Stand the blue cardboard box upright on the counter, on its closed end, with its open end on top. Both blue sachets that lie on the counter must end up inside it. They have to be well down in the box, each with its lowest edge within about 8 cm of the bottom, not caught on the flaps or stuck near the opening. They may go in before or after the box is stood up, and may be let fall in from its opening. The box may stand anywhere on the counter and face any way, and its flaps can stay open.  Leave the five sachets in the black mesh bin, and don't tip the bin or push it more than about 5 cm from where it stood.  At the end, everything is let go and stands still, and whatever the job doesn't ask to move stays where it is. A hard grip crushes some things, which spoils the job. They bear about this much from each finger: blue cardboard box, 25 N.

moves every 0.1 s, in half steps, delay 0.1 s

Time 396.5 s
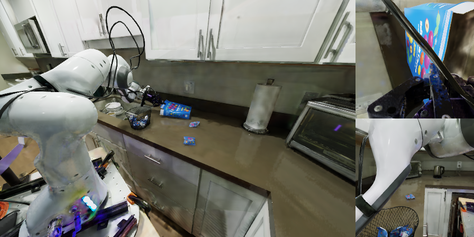C527 R476590497592538488463593507007e422517394

R524424438496480521500
R525430415493474525500
R520438394493466525500
R515444378492460521500
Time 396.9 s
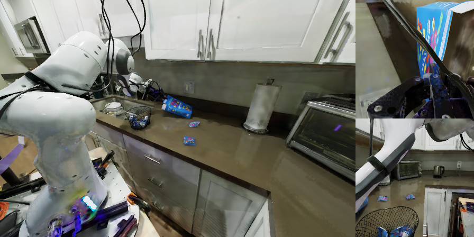C527 R482579496589545496455589505007e428500388

R509450368492454517500
R503456360490452513500
R499464355491452510500
R496468354490452507500
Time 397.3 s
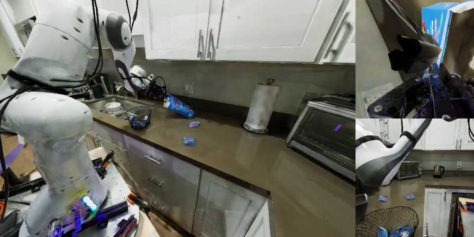C527 R486572486584553514447585494007e434478372

R494468353492452506500
R494470353491452504500
R489468352493456505500
R487468351493460505500
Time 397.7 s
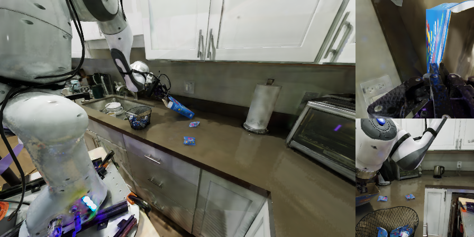C527 R487568472576556533448583480007e434464354

R485476378494474502500
R478476381494480502500
R468478385495482504500
R471484406495486504500
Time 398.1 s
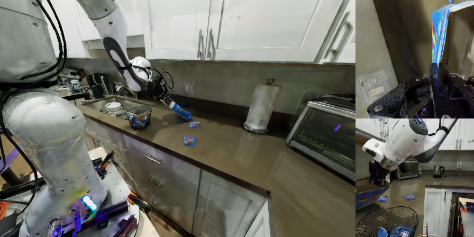C527 R487564458569558543450581470007e430456340

R469484398496490502500
R467484397496494502500
R467488407496496500500
R468490409
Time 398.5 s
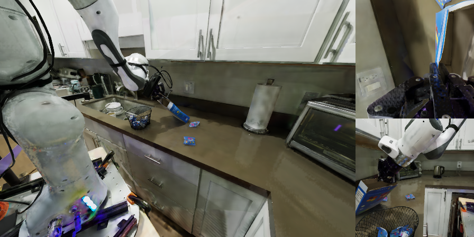C527 R483562449566560546450580467007e425453330

R468492416
R471494421
R471496427496500502500
R478498442
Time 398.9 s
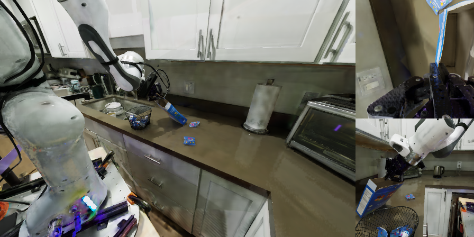C527 R480560441565560546451580466007e421452323

R479498446
R481500451
R481502451
R480504452
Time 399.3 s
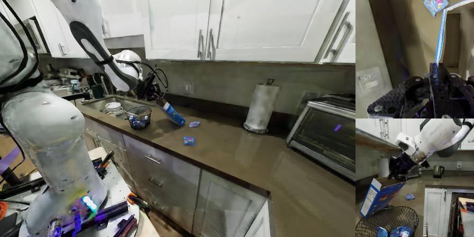C527 R478559437565560546451580465007e418452318

R480504452
R480504454
R483504460
R485504465
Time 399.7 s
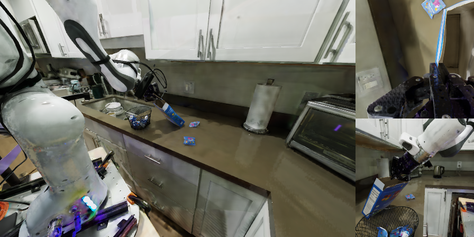C527 R476559435565560546451580465007e417452316

R487504469
R488504472
R490504476
R495502483
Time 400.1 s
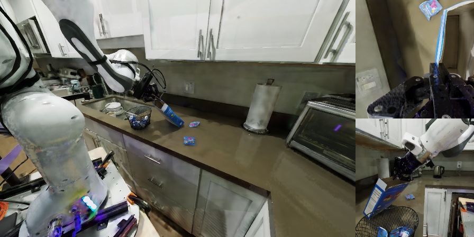C527 R475559432565561545450579465007e416452314

R498500490
hold
hold
R502502504
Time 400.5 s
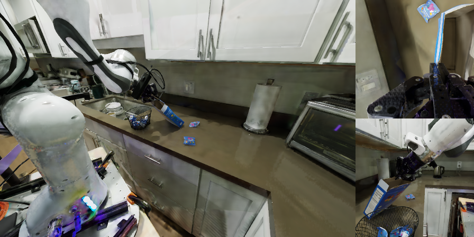C527 R474559430565561545450579465007e414452312

R502502504
R502502504
R502502504
R502502504
R502502504
R502502504
R502502504
R513498514499498503500
R523492523496498506500
R542486537495500509500
R555482548491500510500
